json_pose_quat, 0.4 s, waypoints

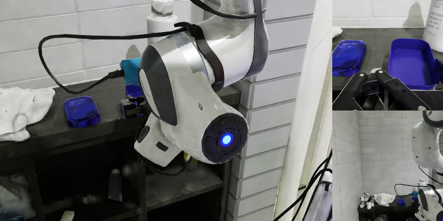R 462 -149 62, 75 -58 -31, -61 -79 0, 68. Camera 71 422 441, 44 -74 -51, -86 -51 0
{"arm": {"position": [0.462, -0.149, 0.062], "rotation": [0.191, 0.766, -0.259, 0.556], "gripper": 0.068}}

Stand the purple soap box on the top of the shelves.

{"arm": {"position": [0.530, -0.184, 0.057], "rotation": [0.193, 0.765, -0.262, 0.555], "gripper": 0.028}}
